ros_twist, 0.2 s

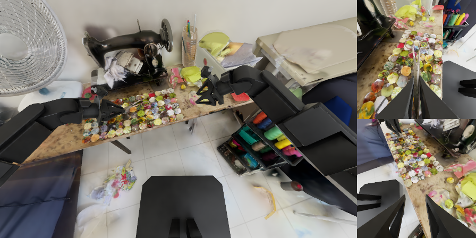R 541 -59 114, 11 73 -67, 99 -16 -1, 44. L 506 267 76, 41 -68 -61, -86 -51 0, 11. Base. Camera 217 24 500, 50 0 -87, 0 -100 0

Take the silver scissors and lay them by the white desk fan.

right_twist: {linear: {x: 0.004, y: -0.144, z: -0.017}, angular: {x: 0.02, y: 0.01, z: -0.27}}
right_gripper: {position: 0.045}
left_twist: {linear: {x: -0.037, y: 0.091, z: -0.014}, angular: {x: 0.04, y: 0.04, z: 0.44}}
left_gripper: {position: 0.000}
cmd_vel: {linear: {x: 0.000, y: 0.000}, angular: {z: 0.00}}
